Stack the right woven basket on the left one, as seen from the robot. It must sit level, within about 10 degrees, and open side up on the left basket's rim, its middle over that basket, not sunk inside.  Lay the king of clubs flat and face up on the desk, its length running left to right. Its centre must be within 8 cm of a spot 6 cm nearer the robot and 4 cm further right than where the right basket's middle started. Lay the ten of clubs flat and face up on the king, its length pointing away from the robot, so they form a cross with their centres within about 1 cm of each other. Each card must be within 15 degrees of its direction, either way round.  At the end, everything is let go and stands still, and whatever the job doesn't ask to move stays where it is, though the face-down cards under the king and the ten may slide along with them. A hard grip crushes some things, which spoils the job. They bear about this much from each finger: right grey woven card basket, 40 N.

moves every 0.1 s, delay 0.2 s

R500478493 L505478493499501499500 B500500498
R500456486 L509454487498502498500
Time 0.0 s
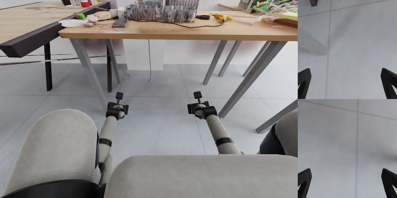C547 R585660381513567573598479503089e576605264 L446661381488566574597522496089e455605264

R500443484 L511442484499503498500
R503446481 L509445482499503499500
R502449480 L508449480498503498500
R500450480 L508448481497503498500
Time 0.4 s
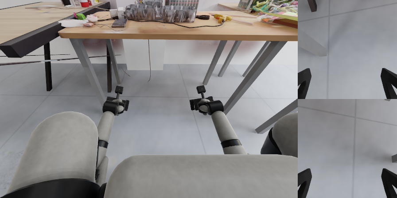C547 R585642376512567573598479503089e579606259 L450642376492568573598521492089e451605260

R500447482e504499497 L509444484498503498500
R500446483 L510443485499503498500
R500446485 L509440488499503499500
R499444487 L511440488499503499500
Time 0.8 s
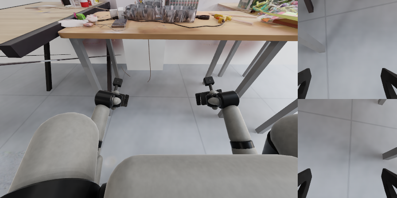C547 R585621368513567573598479503089e582605257 L455623368497572570598517487089e447604259

R498440490 L511438490500503498500
R498440490 L506439492503505499500
R498462494 L502461495501502500500
R502479497 L499480498498498501500
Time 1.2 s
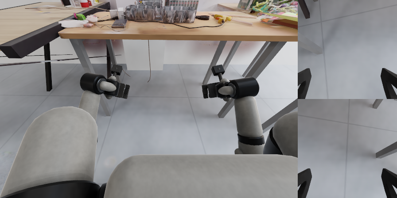C547 R585602363513567573598479502089e584602260 L460601363504572569597513481089e443598264

R500470494e503469495 L505471496499502499494
R500476494 L506474495497500499494
R501459495 L505461494501503499500
R501469496 L503470495499501499500
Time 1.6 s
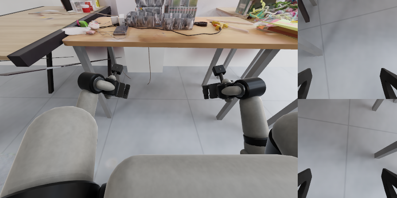C546 R587601366512568573598479503089e589601264 L464600366505572569597513479085e443597269

R500481498 L503480497497498500500
R499470496 L502471497499501500495
R500476494 L506476495498501499495
R501482499 L501481497497498500500
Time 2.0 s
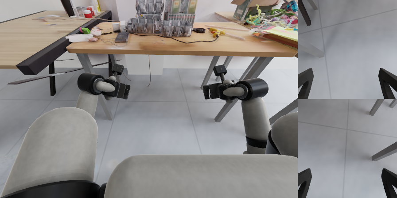C547 R584601362512567573598479503089e587601260 L463601363507573568597512477082e440597266

R499469497 L503469497500501499500
R501477494 L506474496498501498500
R501481499 L503481498497499500500
R500468497 L505470497499501499495
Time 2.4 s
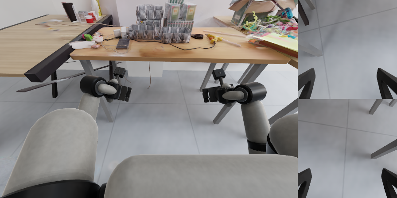C547 R584603358512567573598479503089e589601255 L464602357509573567597510476078e442598261

R500477495 L505474496497500500495
R501460497499500500500 L506461496501503499500
R499470497500500500500 L503470497499501500500
R499480499 L502481497497498501500
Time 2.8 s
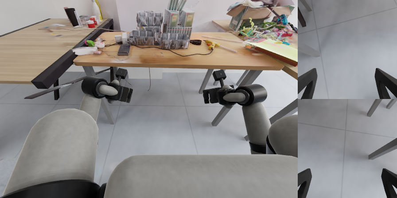C547 R582604356513568572598479502089e586599253 L465603358512574566596509472073e439597262

R500469499500499501500 L503470497499501499495
R500475494499499500500 L505475496498501498495
R500480499 L500482499497498501500
R497470498499499501500 L502469499500500500500
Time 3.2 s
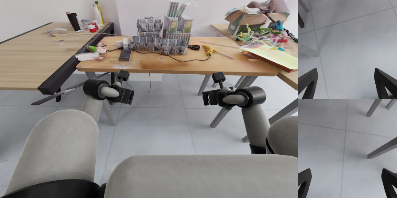C547 R584604359512567573598479503089e589599254 L469604357514575564596506471069e441598262

R499476494498500500500 L506473496497500499500
R502458501500499501500 L506460496501503498495
R499470498500499500500 L503470497500501500495
R500480496502501499500 L502481498497498501500
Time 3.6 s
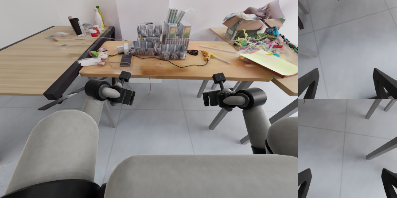C546 R586607362511568572598480504089e593600257 L473606361515576563595506470068e445598266

R501469498500500500500 L503471498499500500500
R499476495 L505474497498500499500
R499476499503501499500 L502481498497498501500
R500469499500500500500 L503469498500501499495
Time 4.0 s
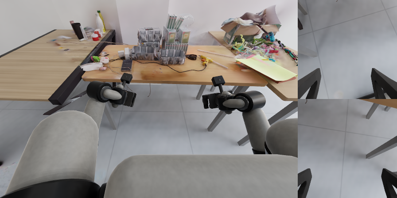C547 R588610355511569572598480505089e595601249 L476609354516577562595505469064e447600259

R500477494498500500500 L506473496497500499495
R501477498503501499500 L502481498
R500470498500499501500 L505470497499501499500
R499476494498499500500 L504475497498500500500
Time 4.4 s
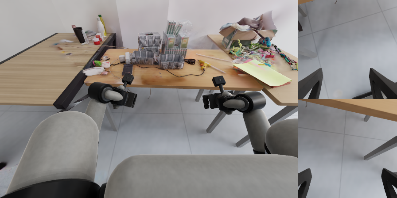C546 R584612355512568573598480503089e591601248 L474611353517577561595505468059e443601259

R501476499502501498500 L502482499
R499470499500499500500 L505468498498500500500
R499476495499500501500 L504474497
R501478498 L502484499
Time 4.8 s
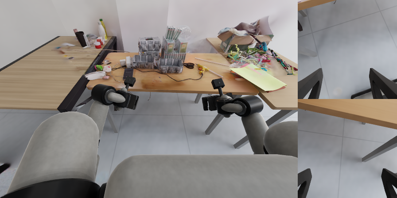C547 R584615352512568572598480503089e591602244 L476613351518578560594504466059e443602258

R500470499499500500500 L504468499499500499500
R499476496499499500500 L504474497e505472499
R500477498503501499500 L502483499
R501471497499500500500 L505469498499500499491
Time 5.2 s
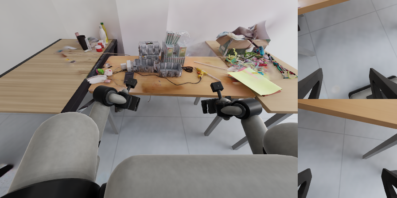C547 R581615352511569572598480504089e588600244 L475614352520579558594502465059e440601259

R498476495498499501500 L506475495498501499491
R500476499503501499500 L502483499499500500495
R501470499500499500500 L505468499499500500500
R498477494498499501500 L503475496e504472499
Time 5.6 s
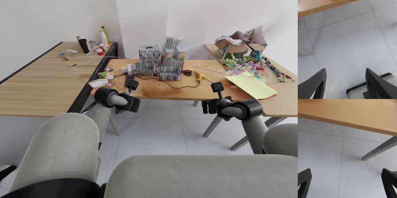C546 R581615353512567573598479503089e589599244 L477614351521579557593501464050e441600258

R501477498502501499500 L502482500
R497491497 L501491501
R498498496 L498500499
R500497500
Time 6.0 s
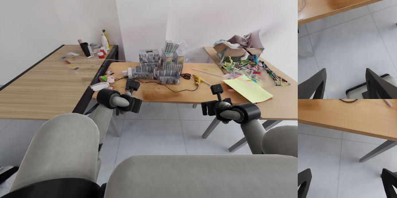C546 R585621351512567573598479503089e594602241 L483619350522579557593500464050e446603257

R501498501 L499502500
R501498501
hold
hold
